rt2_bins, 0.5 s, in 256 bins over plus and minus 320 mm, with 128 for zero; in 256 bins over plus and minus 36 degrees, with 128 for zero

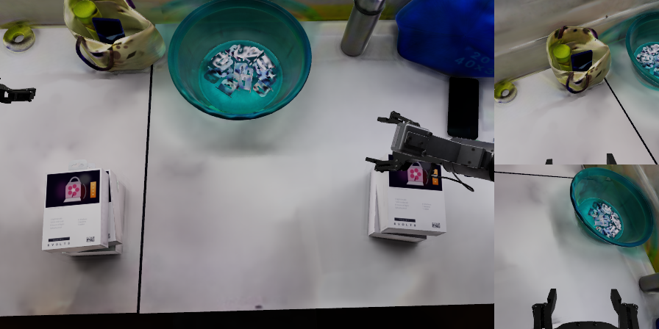R 446 -266 259, 45 57 -68, 89 -30 34, 70. L 569 435 274, 53 -21 -82, -37 -93 0, 70. Camera 147 -9 1021, 32 -1 -95, -2 -100 0

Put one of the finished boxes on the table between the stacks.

0 123 110 115 90 133 154 0 128 128 128 128 128 128 0
